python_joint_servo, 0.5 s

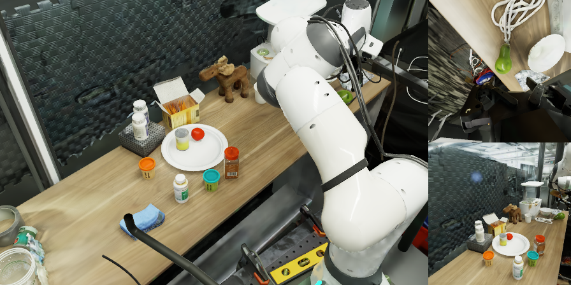R joints 2 64 -62 -92 59 132 41, 491 -550 103, 4 -26 -96, 90 -41 15, 82. Camera -209 529 995, 58 -41 -71, -58 -82 0
arm.servo_j([0.034, 1.113, -1.083, -1.598, 1.025, 2.296, 0.722])
arm.gripper.move(0.082)

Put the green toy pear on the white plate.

arm.servo_j([0.014, 1.142, -1.076, -1.558, 1.027, 2.255, 0.739])
